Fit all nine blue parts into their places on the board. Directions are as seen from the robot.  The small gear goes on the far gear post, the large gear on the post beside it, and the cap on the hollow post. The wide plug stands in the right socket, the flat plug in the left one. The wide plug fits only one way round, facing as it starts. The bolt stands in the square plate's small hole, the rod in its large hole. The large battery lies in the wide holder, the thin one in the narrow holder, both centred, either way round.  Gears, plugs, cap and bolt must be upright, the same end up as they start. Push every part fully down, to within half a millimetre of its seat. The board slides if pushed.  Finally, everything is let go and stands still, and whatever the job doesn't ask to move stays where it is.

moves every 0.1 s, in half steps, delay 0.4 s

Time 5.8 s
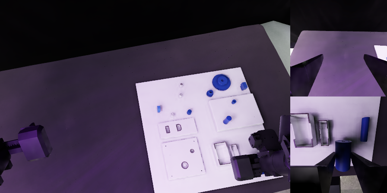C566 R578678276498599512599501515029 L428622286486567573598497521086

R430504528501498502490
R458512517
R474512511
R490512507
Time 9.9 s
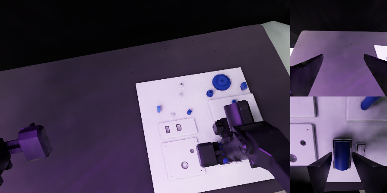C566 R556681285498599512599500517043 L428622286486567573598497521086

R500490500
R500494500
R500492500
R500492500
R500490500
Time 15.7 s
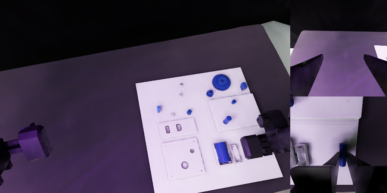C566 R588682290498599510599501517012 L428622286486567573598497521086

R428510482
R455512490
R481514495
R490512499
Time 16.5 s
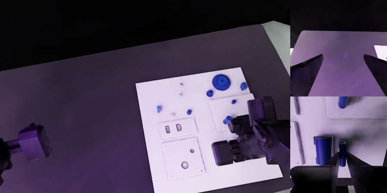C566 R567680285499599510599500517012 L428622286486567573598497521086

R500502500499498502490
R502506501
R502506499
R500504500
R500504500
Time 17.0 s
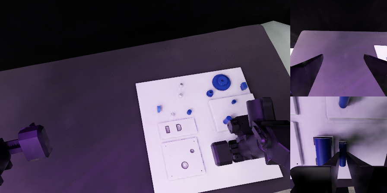C566 R567680285499599510599500517012 L428622286486567573598497521086

R499506502
R500506500
R498506499
R498506499
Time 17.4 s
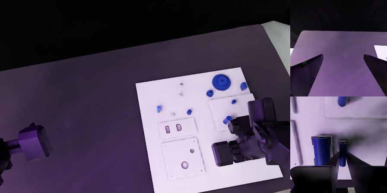C566 R567681285498599510598500517012 L428622286486567573598497521086

R500510500
R502506501
hold
hold
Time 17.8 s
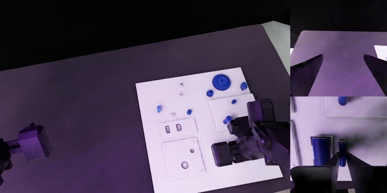C566 R567682285498599510598500518012 L428622286486567573598497521086

hold
hold
R500500500500500500514
R500500500500500500514
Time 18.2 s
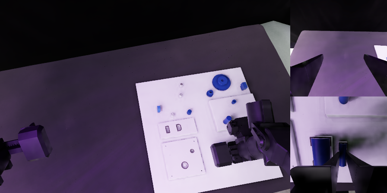C566 R567683285498599510598501518012 L428622286486567573598497521086

R500500500500500500513
hold
hold
hold
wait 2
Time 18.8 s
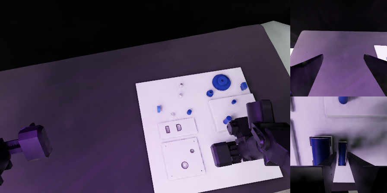C566 R567683285498599510598500518024 L428622286486567573598497521086

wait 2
R499496502
R500492500
R500492500
R500492500500500500490
R500492500500500500490
R502494501
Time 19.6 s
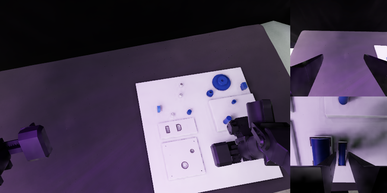C566 R567682285498599510598500518024 L428622286486567573598497521086

R500498500500500500490
R500500500500500500483
hold
R500502500
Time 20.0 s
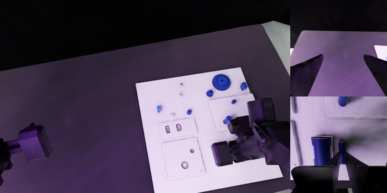C566 R567681285498599510598500517017 L428622286486567573598497521086

R501504498
R500504500
R500506500
R500506500
R500504500
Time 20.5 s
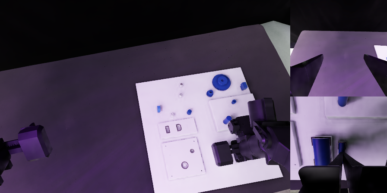C566 R567681285498599510598500517000 L428622286486567573598497521086

R501504498
hold
R500500500
hold
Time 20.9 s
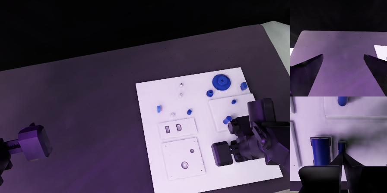C566 R567682285498599510598500517000 L428622286486567573598497521086

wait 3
R500490500
R500478500
R501452517
R503432532
R508444577518498503528
R509468615534496505528
R510484636538496506523
R511490638533496507500
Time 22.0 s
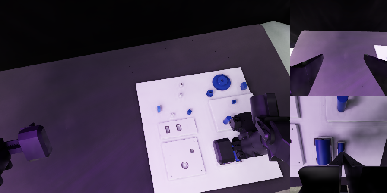C566 R567674289498599510598500517000 L428622286486567573598497521086

R509502617528496506500
R508510596524496505500
R505518557514498502500
R502522532
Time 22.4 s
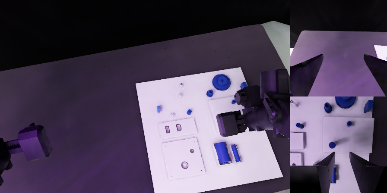C566 R569670313493595532598501520028 L428622286486567573598497521086

R499520510
R499514504
R499506502
hold
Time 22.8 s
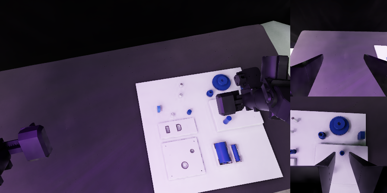C566 R570674327491590542598500521028 L428622286486567573598497521086

hold
hold
R502506501
R501516498
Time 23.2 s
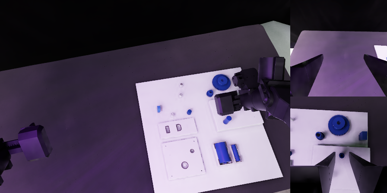C566 R570676327491591541598500522028 L428622286486567573598497521086

R501520498
R500520500
R502516501
R500512500
R500506500498500501495
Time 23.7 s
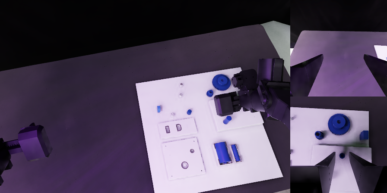C566 R570678327491591541598500522028 L428622286486567573598497521086

R500502500499498502495
R500500500500498500474
R501502498500500500480
R500500500500500500489
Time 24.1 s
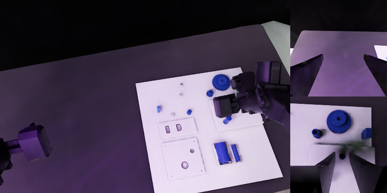C566 R570681327491591541598500522026 L428622286486567573598497521086

R500500500500500500491
R502500501500500500491
R500500500500500500491
hold
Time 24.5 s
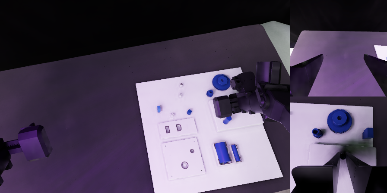C566 R570681327490591541598501522009 L428622286486567573598497521086

R499492502
R499484502
R502472501
R500464500
R481442478
R458424457
R431448429
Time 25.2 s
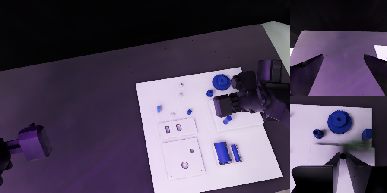C566 R570678327490591541598501522009 L428622286486567573598497521086

R415482410
R408504397
R408502399499502502491
R409506402
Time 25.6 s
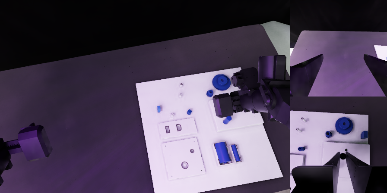C566 R563666319490590542597501523009 L428622286486567573598497521086

R410510400
R430532424
R451554447498500501491
R477550477
